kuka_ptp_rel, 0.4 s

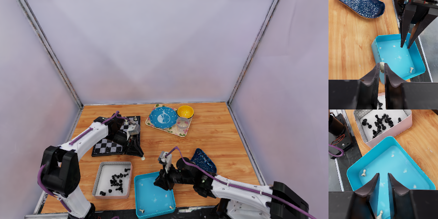R joints 56 64 25 12 -18 15, 132 -1 127, 22 88 -43, 85 -39 -36, 15. L joints -18 100 76 -65 70 67, 244 71 182, -28 -90 -34, -92 16 36, 8. Camera -108 -16 886, 67 -4 -74, -4 -100 1

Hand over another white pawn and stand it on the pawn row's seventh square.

R: PTP_REL {A1 5.36, A2 14.37, A3 23.09, A4 -34.34, A5 7.18, A6 -0.42}
R: GRIP(14.9)
L: PTP_REL {A1 3.58, A2 -3.83, A3 -3.77, A4 30.99, A5 -20.86, A6 -37.36}
L: GRIP(1.7)
